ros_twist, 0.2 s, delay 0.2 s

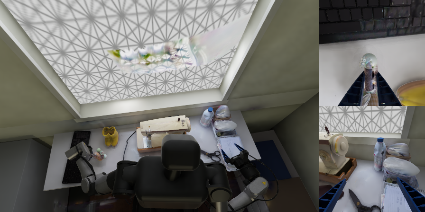R 242 -407 260, 88 39 -28, 40 -92 -2, 101. L 230 606 52, 15 8 -98, 99 0 15, 20. Camera -143 34 1422, 52 3 -85, 3 -100 -2

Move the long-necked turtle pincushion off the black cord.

right_twist: {linear: {x: 0.000, y: 0.000, z: 0.000}, angular: {x: 0.00, y: 0.00, z: 0.00}}
right_gripper: {position: 0.101}
left_twist: {linear: {x: -0.001, y: 0.000, z: 0.055}, angular: {x: 0.00, y: 0.00, z: 0.00}}
left_gripper: {position: 0.000}
